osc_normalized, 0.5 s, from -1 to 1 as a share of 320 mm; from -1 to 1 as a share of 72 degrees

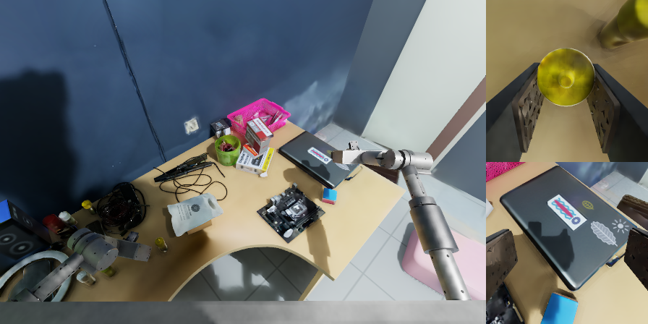R 727 -397 216, 73 0 -68, 0 -100 0, 78. L 406 359 68, 29 -6 -96, -19 -98 0, 29. Base. Camera 83 -1 862, 69 0 -73, 0 -100 0

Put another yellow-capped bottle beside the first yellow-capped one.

[0.000, 0.000, 0.000, 0.000, 0.000, 0.000, -1.00, 0.003, 0.001, -0.014, 0.000, -0.003, -0.001, -0.37, 0.000, 0.000, 0.000]
